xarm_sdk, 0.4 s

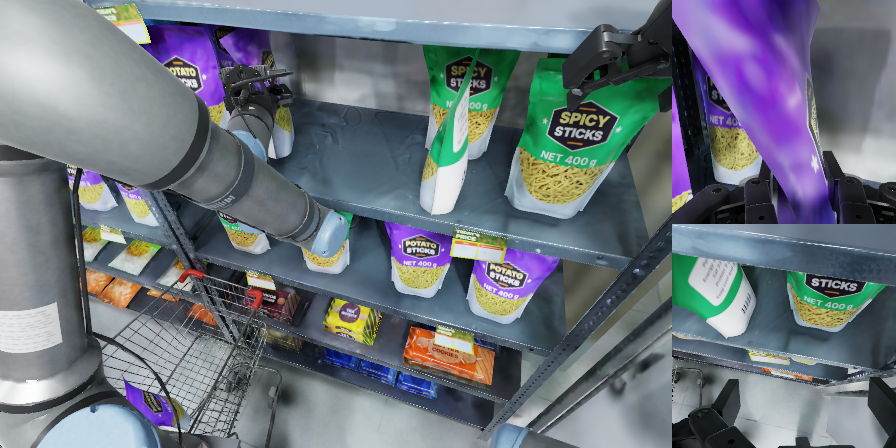R 371 -231 324, 48 0 -88, -1 -100 0, 88. L 684 283 182, 98 15 -9, 15 -99 -1, 36. Camera -39 15 559, 66 13 -74, 12 -99 -6
right.set_servo_cartesian([370.8, -230.7, 323.9, -179.9, -28.7, -0.6])
right.set_gripper_position(850)
left.set_servo_cartesian([684.1, 283.0, 182.2, -175.6, -84.6, 4.3])
left.set_gripper_position(350)

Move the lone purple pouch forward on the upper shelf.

left.set_servo_cartesian([633.2, 296.3, 174.5, -178.5, -82.8, 14.4])
left.set_gripper_position(3)
